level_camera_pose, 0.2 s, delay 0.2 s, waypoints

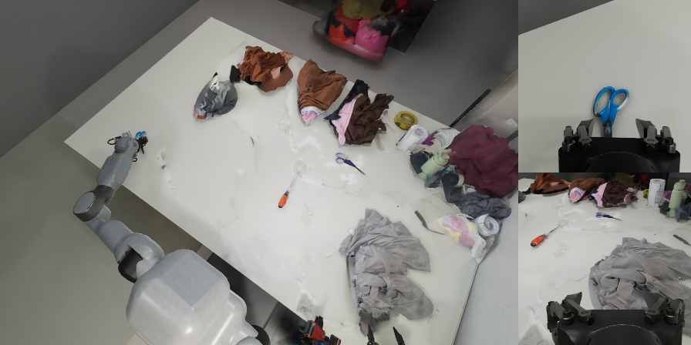R 438 1100 -86, 6 59 81, 99 3 -10, 89. L -688 1299 832, -24 74 63, 94 0 35, 64. Camera 1367, 0 90 43, 100 0 0
R610775228506559581599503490089 L328825458476574563594500535064

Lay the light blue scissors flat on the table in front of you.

L324833459476574562593500537064
